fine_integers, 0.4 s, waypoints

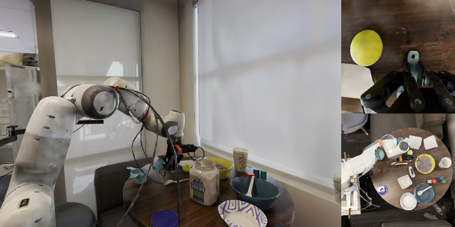R 573 286 19, -2 20 -98, -100 -1 2, 21. Camera 162 -565 409, 44 90 -7, 90 -44 -2
57306,28578,1937,-21284,21221,2427,2084

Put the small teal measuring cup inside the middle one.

58351,28998,3366,-21216,21165,2134,4
